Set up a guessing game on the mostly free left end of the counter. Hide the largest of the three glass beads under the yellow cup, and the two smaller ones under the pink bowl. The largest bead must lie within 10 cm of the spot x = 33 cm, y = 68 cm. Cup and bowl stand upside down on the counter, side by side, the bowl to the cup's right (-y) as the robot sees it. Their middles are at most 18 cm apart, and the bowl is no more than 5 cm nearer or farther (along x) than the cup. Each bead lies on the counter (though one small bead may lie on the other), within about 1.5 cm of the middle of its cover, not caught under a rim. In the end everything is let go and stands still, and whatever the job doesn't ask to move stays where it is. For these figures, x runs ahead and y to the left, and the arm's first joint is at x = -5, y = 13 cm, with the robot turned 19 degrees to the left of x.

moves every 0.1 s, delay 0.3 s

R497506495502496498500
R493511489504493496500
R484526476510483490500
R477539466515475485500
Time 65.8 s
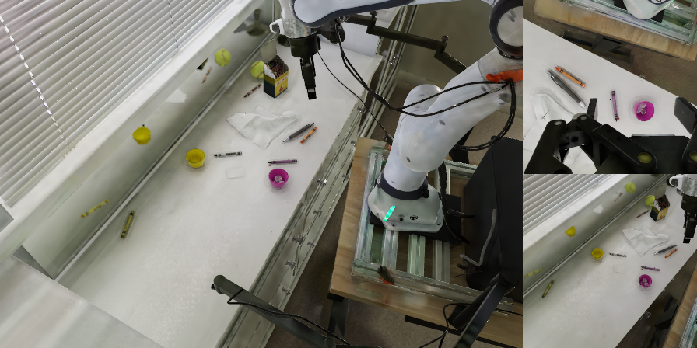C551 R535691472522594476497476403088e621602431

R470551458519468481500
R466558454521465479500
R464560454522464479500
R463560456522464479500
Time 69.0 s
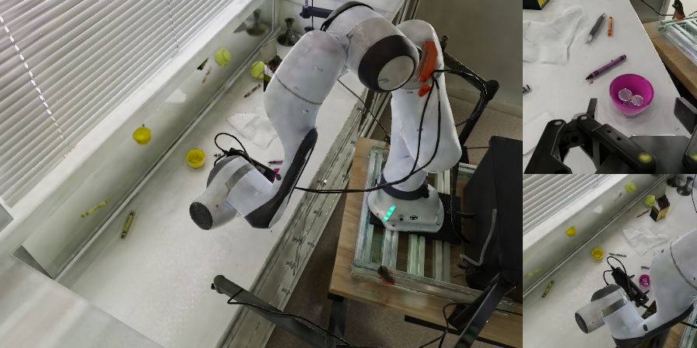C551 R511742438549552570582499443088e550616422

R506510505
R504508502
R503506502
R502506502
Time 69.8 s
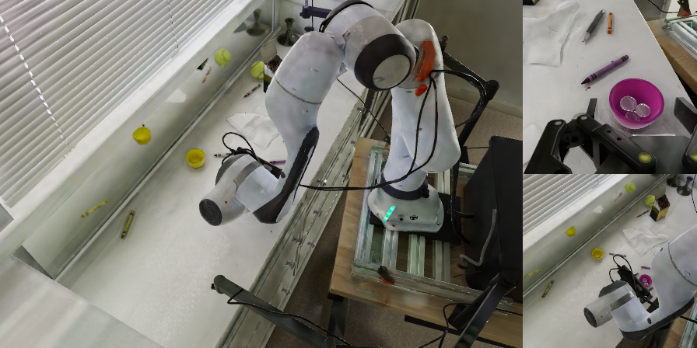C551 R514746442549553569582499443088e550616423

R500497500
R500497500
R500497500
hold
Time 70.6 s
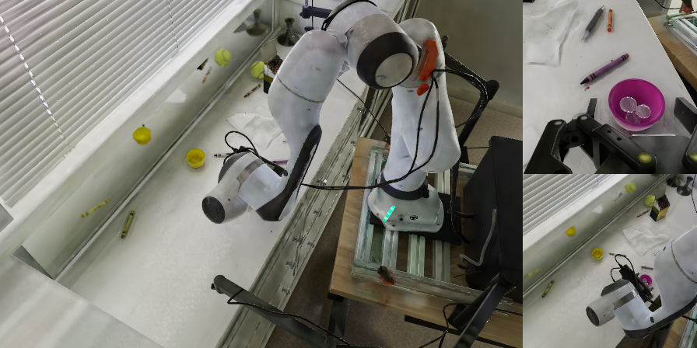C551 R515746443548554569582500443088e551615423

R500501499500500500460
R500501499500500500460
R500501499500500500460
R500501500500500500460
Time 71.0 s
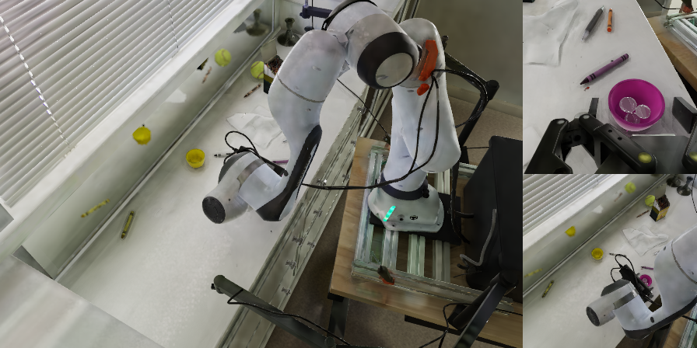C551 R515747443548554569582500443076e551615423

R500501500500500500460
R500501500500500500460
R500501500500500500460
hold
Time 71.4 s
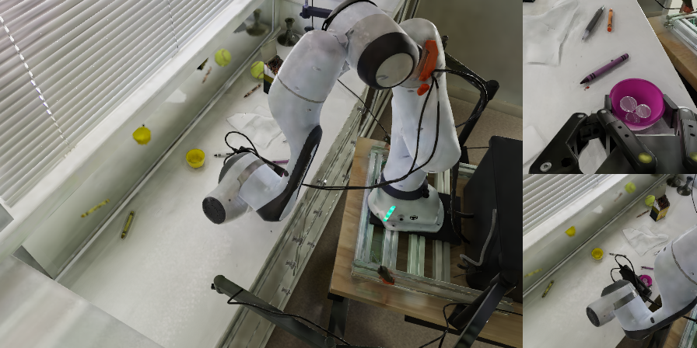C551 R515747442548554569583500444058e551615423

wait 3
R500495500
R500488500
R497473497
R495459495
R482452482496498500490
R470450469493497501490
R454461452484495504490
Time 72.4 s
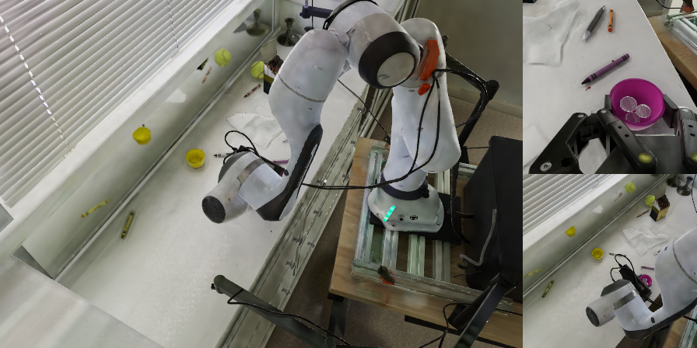C551 R514744442547555570583501444058e553614423

R444472441478492506490
R440485437471489508490
R439495437466487510490
R442502442462485512490
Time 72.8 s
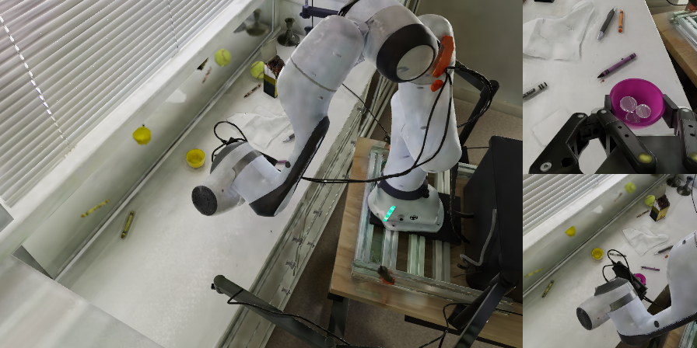C551 R502733432538565566586501449058e559610423

R445505447460484513490
R451507454460484513490
R458508458460485513490
R471510470461488512490
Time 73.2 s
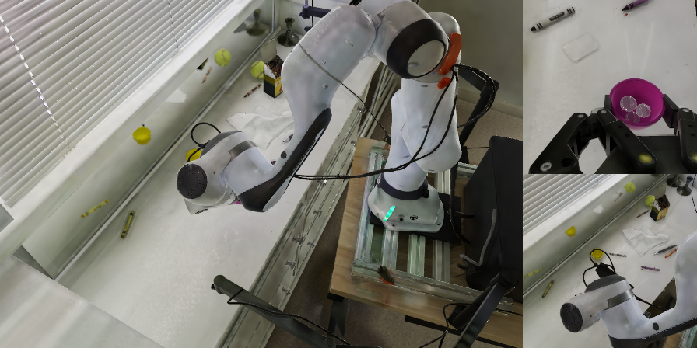C551 R482735414519589542593498463058e562608424

R482511479462491511490
R493512491463495510490
R500513498464497509490
R503511501466498509490
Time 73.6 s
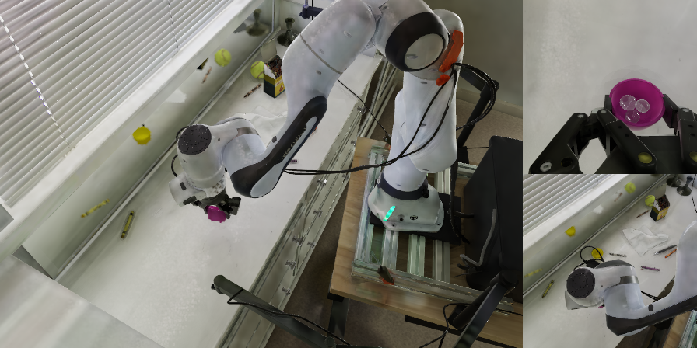C551 R470739402502600504597499476058e563608428

R503510501467498509490
R502506499469498508490
R499503496471498508490
R497500493473498507490
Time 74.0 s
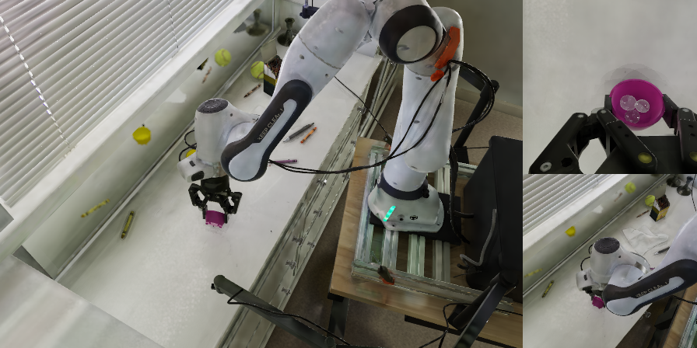C551 R470743403494595468597498477058e563608433

R496496489473497507490
R495492487473497507490
R493490487472497507490
R491490485473498507490
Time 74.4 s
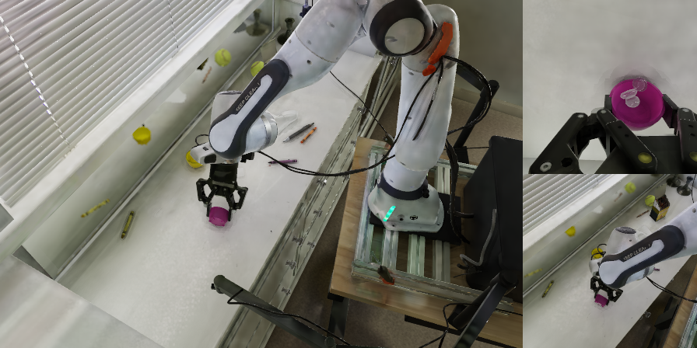C551 R472746405488583446597499477058e561609439

R489490485473498507490
R487490480478498506490
R485490476483498505490
R484487470491498504490
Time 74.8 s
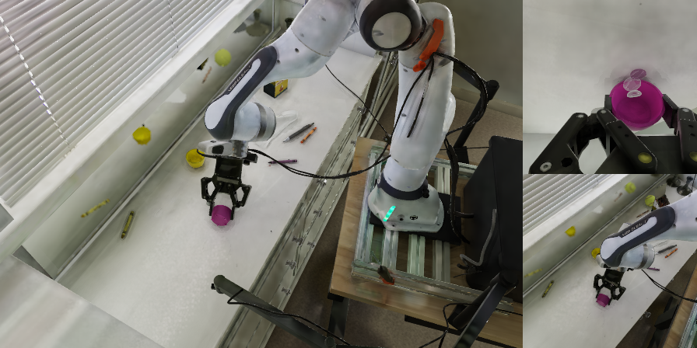C551 R473745405485570430597499478058e560611445

R484484466496498503490
R489479475506501500490
R492475487515504498490
R507477514521509495490
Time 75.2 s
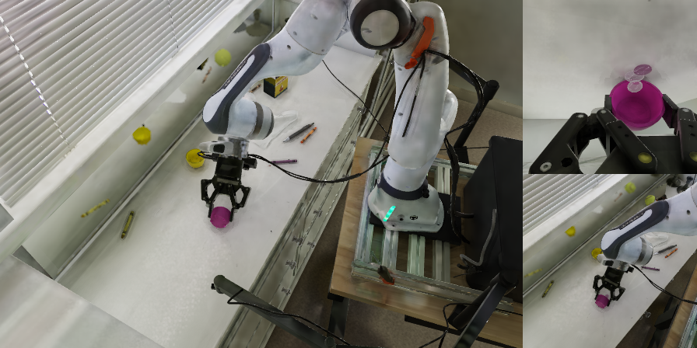C551 R472745401485563424598498479058e558612447

R524479536524513493490
R541486558525517491490
R550491572525519491490
R550496570522518492490
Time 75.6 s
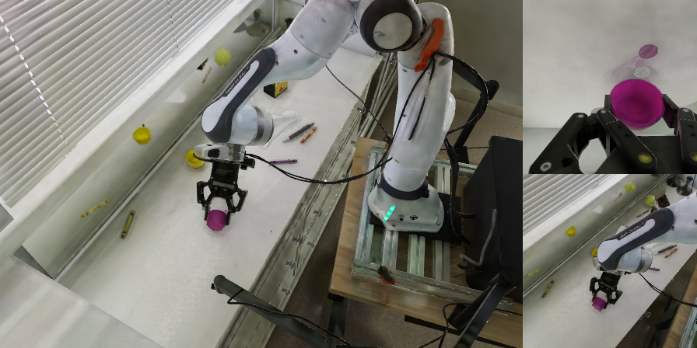C551 R471743403483576437596498472058e563608441

R546499562518517493490
R533504540511512496490
R521508523505507498490
R510508509500503500490
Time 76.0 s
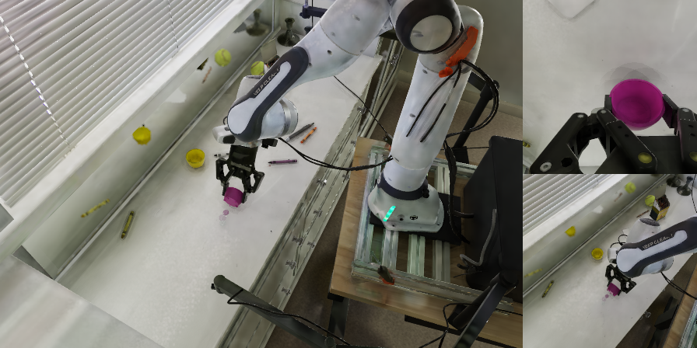C551 R485743424481590461589499454058e575603435

R502507501
R497503497497501501490
R495502496497500501490
R494500495497499502490
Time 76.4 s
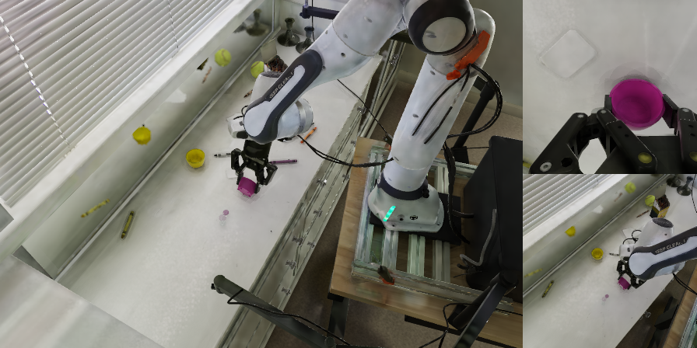C551 R491746431481593468585500448058e579601433

R494499495497499502490
R494499495497499502490
R494499495498499501490
R494499496
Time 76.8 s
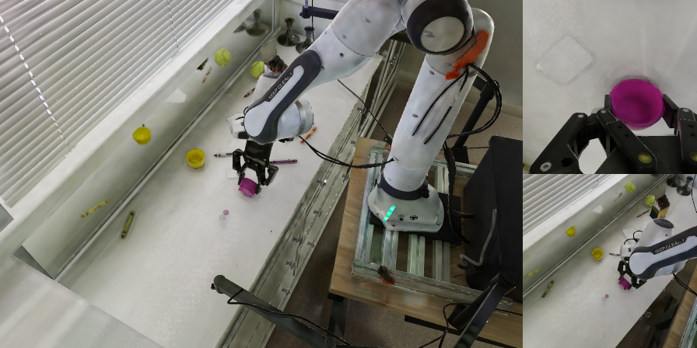C551 R491747431480592467585500447058e579602433

R494499496
R494498496
R496499496
R498499497
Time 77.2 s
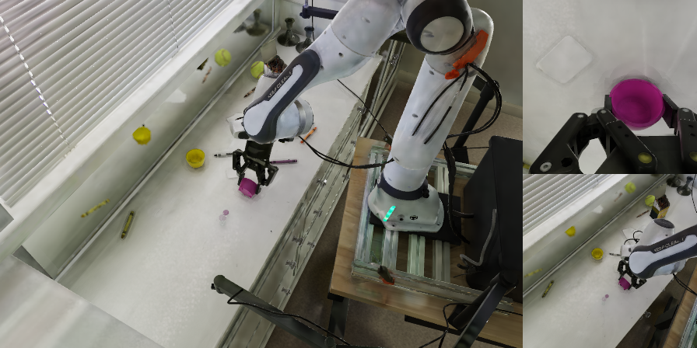C551 R491747431480592467585500448058e578602433

hold
hold
hold
hold
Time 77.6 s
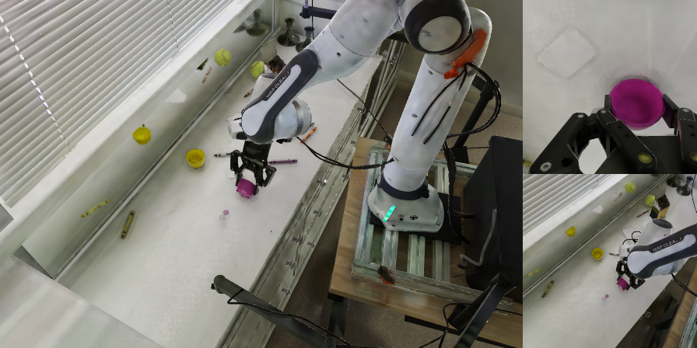C551 R490747430479592466585500448058e578602434

R501499500500500500516
R501499500500500500516
R500499500500500500516
R500499500500500500510
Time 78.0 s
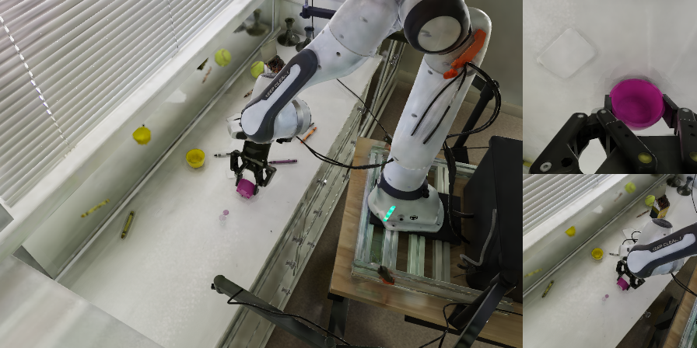C551 R490747430480592466585499448058e578602434

R500493500
R501488501
R500473500
R500461500
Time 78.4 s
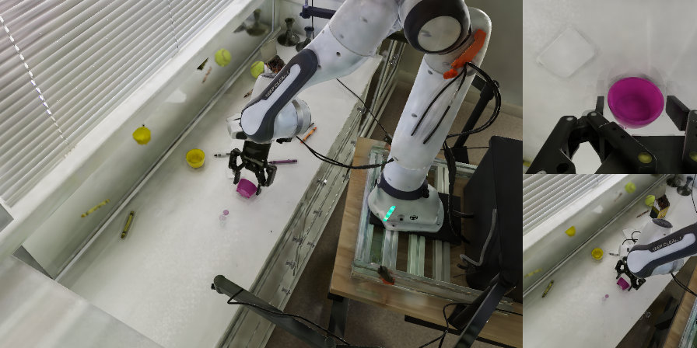C551 R490746430480592465585499448074e578602433

R494460492506501497500
R488464483510502494500
R479481469516503490500
R481492470514503492500
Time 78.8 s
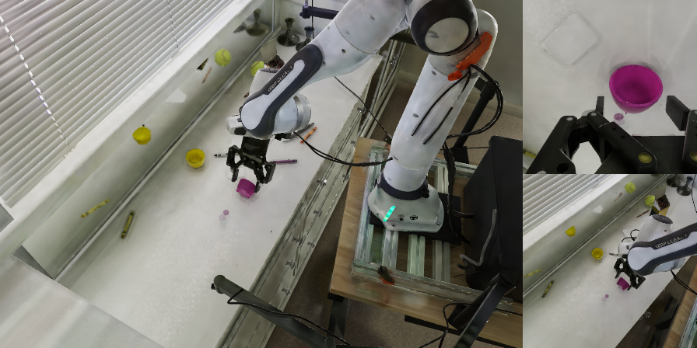C551 R488739429480591464586499449074e582601431

R475504465515504491500
R477508475511504494500
R469512470513505492500
R472511475509504494500
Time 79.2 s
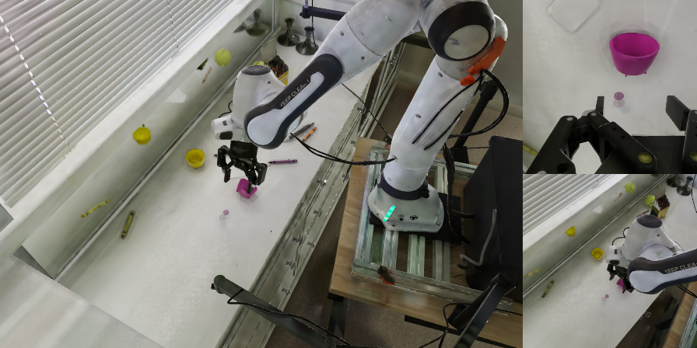C551 R484733420488597478586499449074e584601428

R465513465512505492500
R468513466511504493500
R469512466511504493500
R477510476506503496500
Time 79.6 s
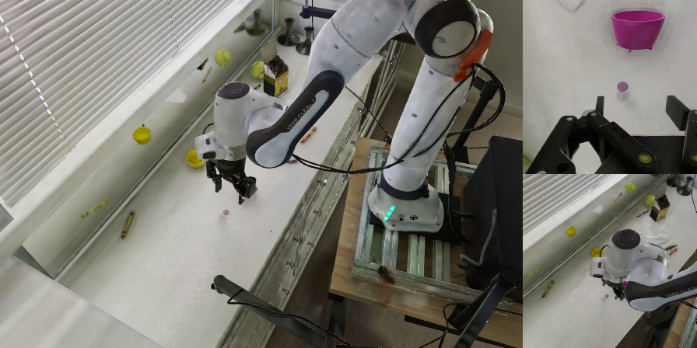C551 R477735413495599491585499447074e576603431

R484508487504503498500
R490506496502502499500
R494504500502502500500
R495503500
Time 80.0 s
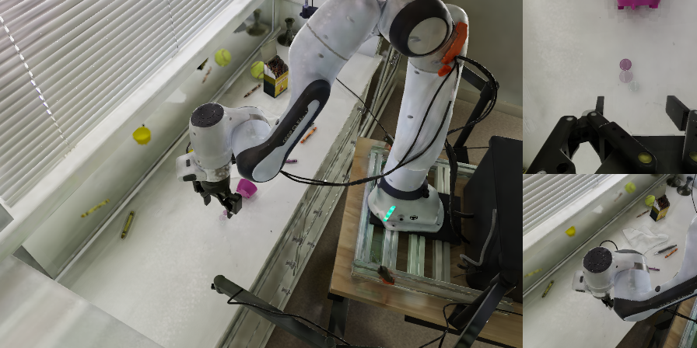C551 R471737405500600498584499445074e566606434

R496503499
R498503498
R499502497
R499501498
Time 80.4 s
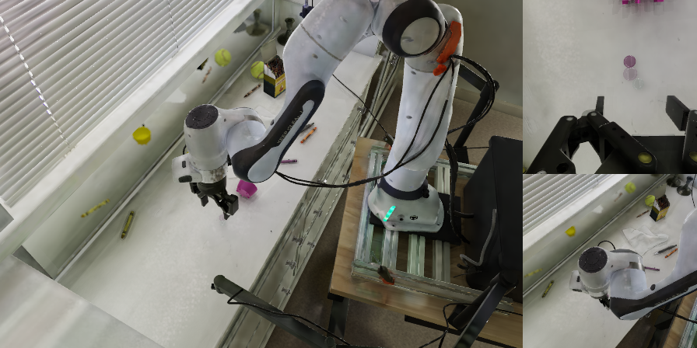C551 R470738406501600499583499444074e564607435

hold
hold
hold
hold
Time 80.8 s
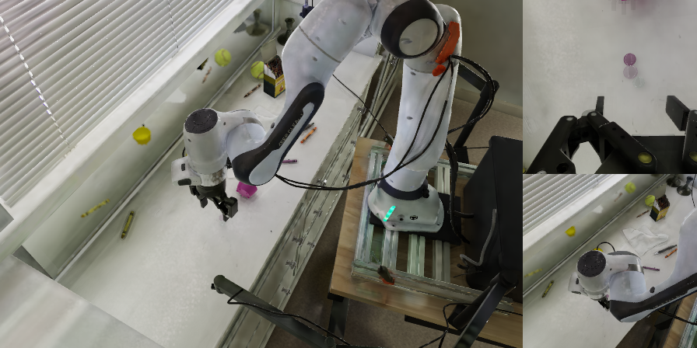C551 R470738405500600500583500444074e563607434

hold
hold
R503502503500498500460
R505505506500497500460
R510511513500494500461
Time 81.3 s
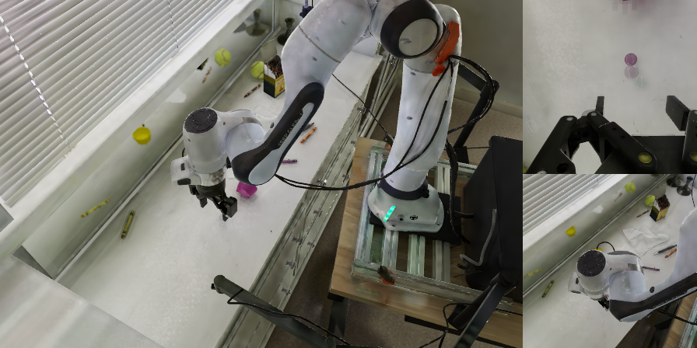C551 R469738405500600500583500444074e563607434

R516516520500491500471
R519520524500489500480
R519522526499488501489
R515522520499490502500
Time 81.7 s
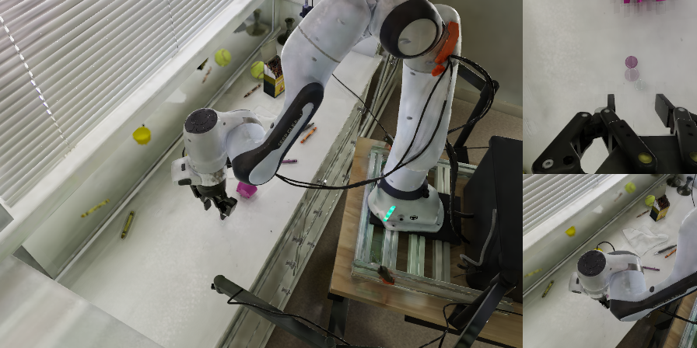C551 R471740407502600501584499446042e563607435

R511521514499493502500
R507518507499495503500
R504515503499496503500
R502511501499497503500
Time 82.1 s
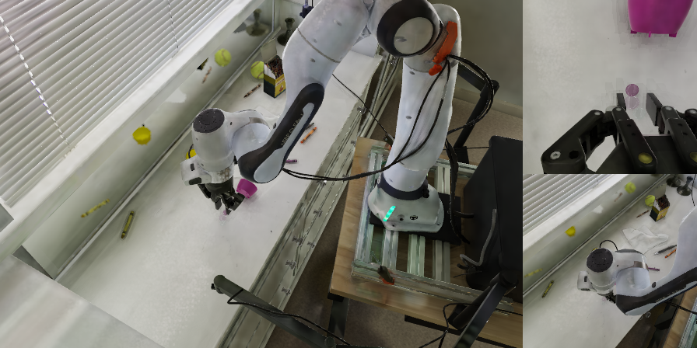C551 R475746413503600501588498453031e563608436

R501508501499498502500
R501505500
R501503500
hold
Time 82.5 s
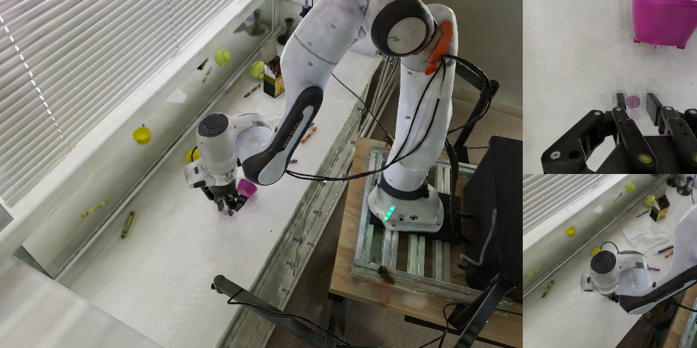C551 R476750414503600501589498455032e561609437

R500501500499499503500
hold
R502501501
R502500502
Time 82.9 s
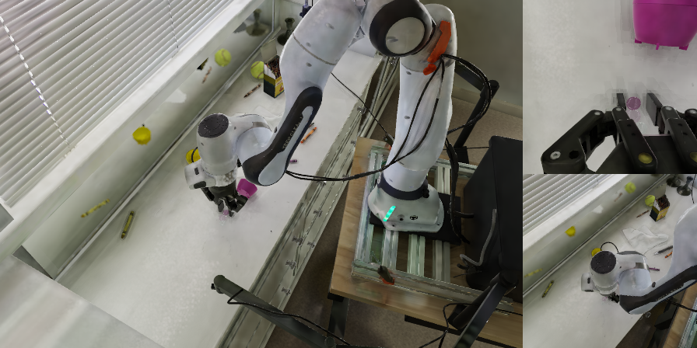C551 R476750414502600501589499455032e561609438

R501499502
R501498502
R501498502
R501497502
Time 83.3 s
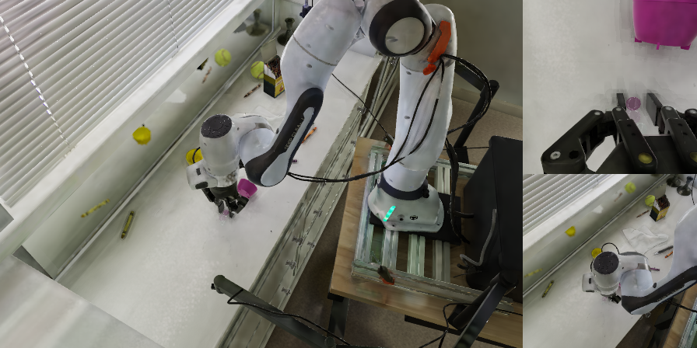C551 R476751414501600500590499456032e561609438

R501498501
R500498501
hold
hold
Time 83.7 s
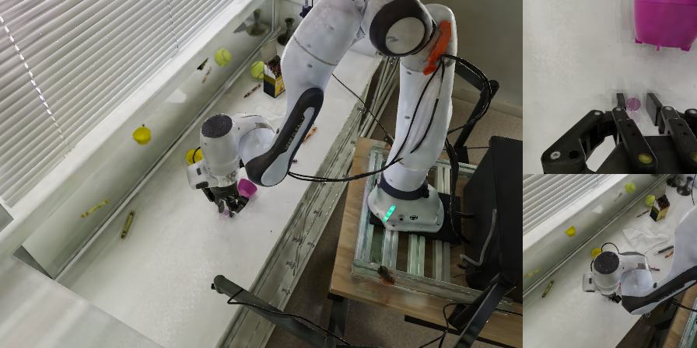C551 R476751414500600500590500456032e561609438

hold
hold
R501500499500500499468
R501500499500500499468
R501500499500500499472
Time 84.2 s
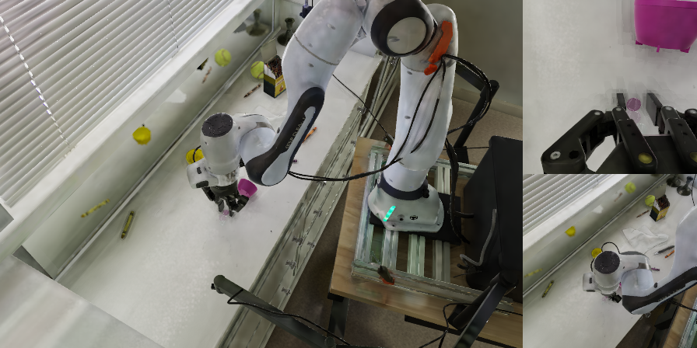C551 R476750414500600500590500456032e561609438

R501500499500500499481
R501500499500500499485
R501500499500500499485
R501500499500500499485
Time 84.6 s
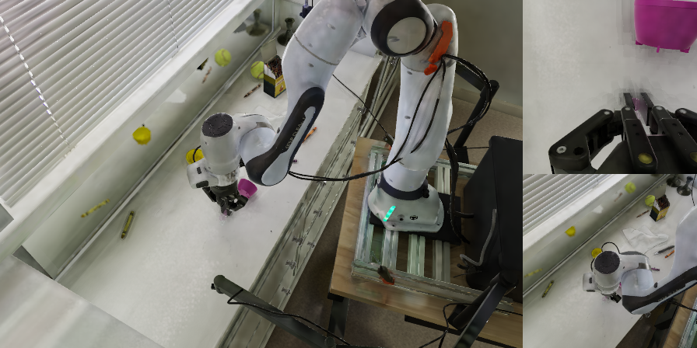C551 R476750414500600500590500456015e561609438

hold
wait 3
R499496500
R499493499
R496487491
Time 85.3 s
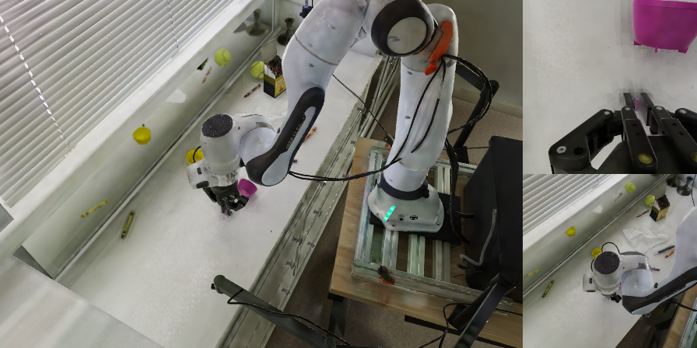C551 R477750414501600501590500456015e562608437

R492482483
R487484469
R484489458
R486499460
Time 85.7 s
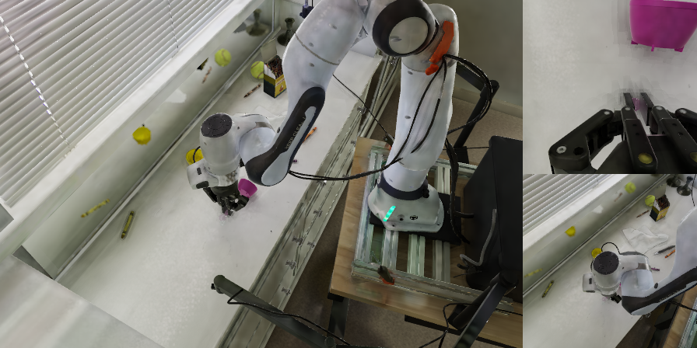C551 R477749413502600501590499457015e562608437

R487509466
R490515481
R491518493
R492516501
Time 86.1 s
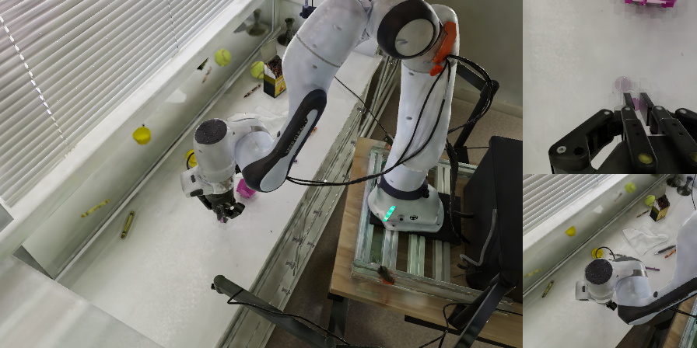C551 R474745402501600501591499458015e561608435

R491512502
R491509500500502502490
R490506498500502503490
R491505498500502503490
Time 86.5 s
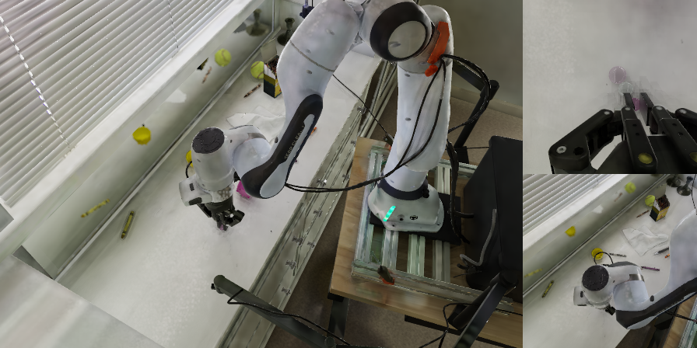C551 R475749401503600500591497458015e559610435

R491505498500502503490
R491505498500502503490
R492505498
R494504498
R497503498
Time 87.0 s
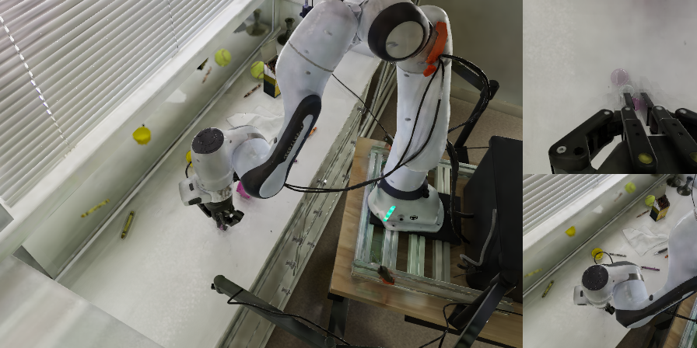C551 R474749401502600501590499457015e558611435

R499502499
hold
hold
hold
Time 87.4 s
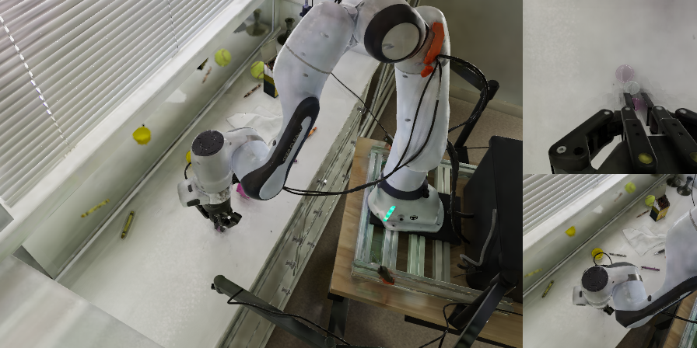C551 R472750401500600500590500456015e557611435

hold
hold
R501500500500500500520
R501500500500500500520
R501499500500500500520
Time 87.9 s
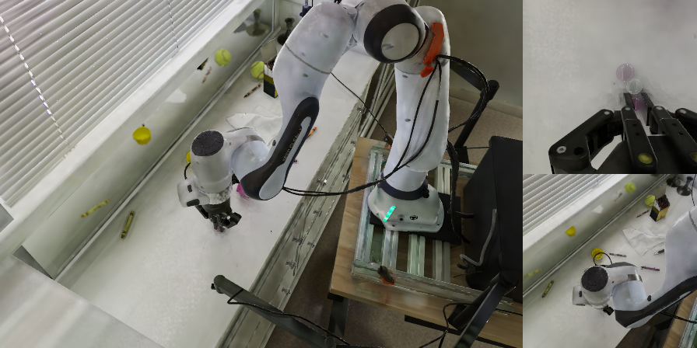C551 R472750401500600500590500456015e556611435

R500499500500500500511
R500493501500499500500
R500488502500498500500
R501483508500488500500
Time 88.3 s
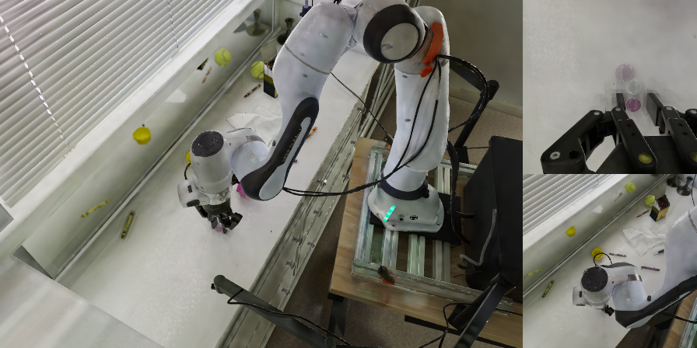C551 R472751400501600500590500456035e556611435

R503478513500479500500
R506481521500467499500
R510487528500459498500
R513496526500464498500
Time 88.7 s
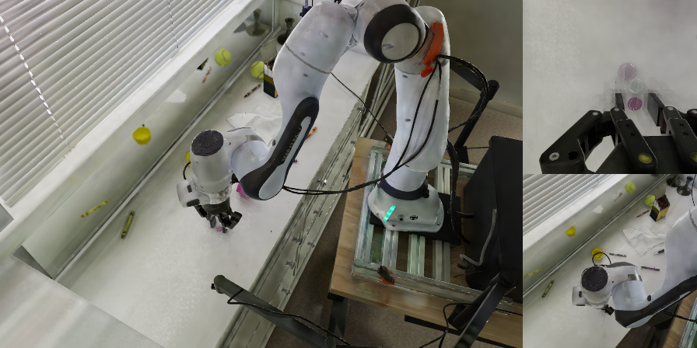C551 R471749401499600500593501463035e557611436

R515504521500471497500
R513507512500482498500
R510508505500489499500
R507506501499494500500
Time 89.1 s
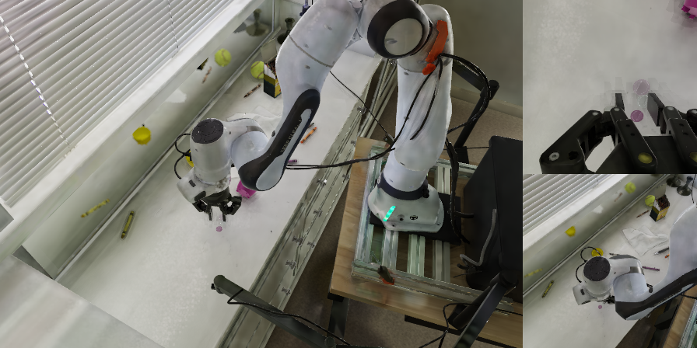C551 R471748409499600501600501497035e559610437

R505505501499496500500
R504503501499497500500
R503502502500497500500
R502500502
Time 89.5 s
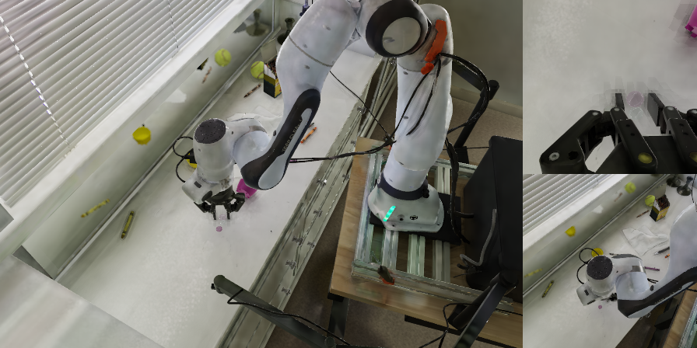C551 R473750409500600501600500504035e559610438

R502500502
R502499502
R502499502
R502499502
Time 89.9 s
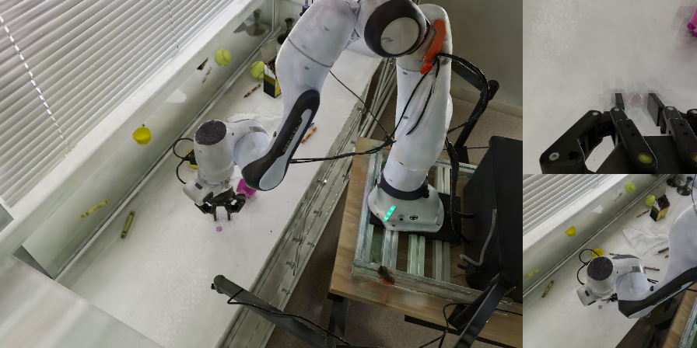C551 R473750409500600501600500505035e558610438

R502499502
R502499502
R502499501
R501498500
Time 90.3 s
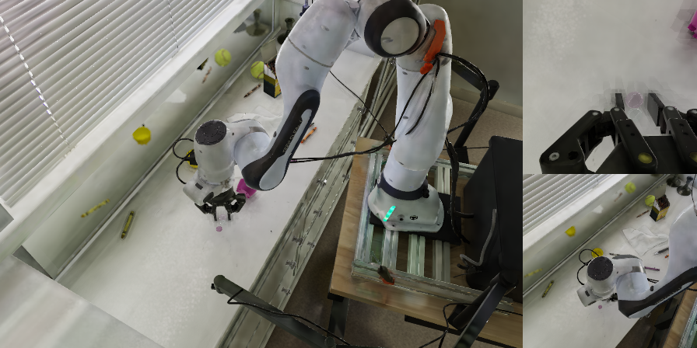C551 R473751409500600501600500506035e558610439

R501498499
R501498499
hold
hold
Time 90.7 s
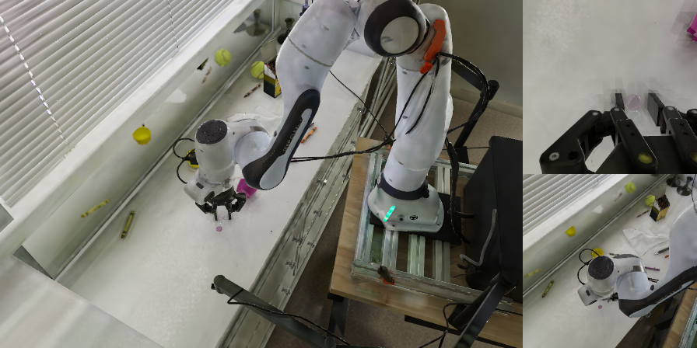C551 R474751410500600501600500507035e558610439

hold
hold
hold
hold
R500500500499501500465
